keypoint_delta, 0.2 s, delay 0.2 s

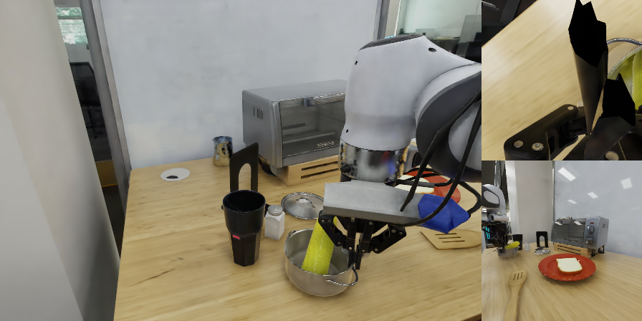R 183 355 375, 1 100 -1, -95 1 32, 7. Camera 407, -1 41 91, 100 3 0

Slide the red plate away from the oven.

R493504503524501492472501509
